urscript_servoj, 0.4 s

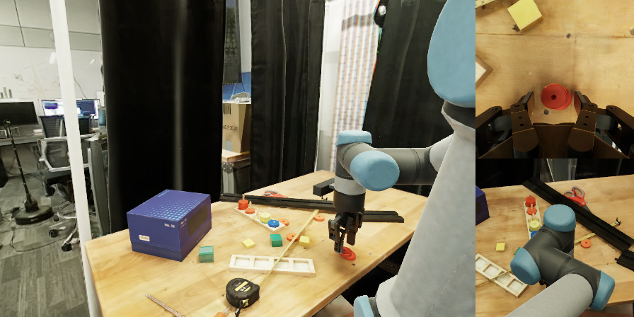R joints -229 -106 137 -122 -90 -43, 312 -158 41, 0 -1 -100, -10 -99 1, 51. Camera 52 474 444, 71 -66 -25, -69 -73 -3
servoj([-4.0001, -1.8456, 2.3906, -2.1266, -1.5752, -0.7554])
rq_move(102)

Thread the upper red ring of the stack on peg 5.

servoj([-4.0007, -1.8244, 2.4032, -2.1521, -1.5750, -0.7560])
rq_move(103)
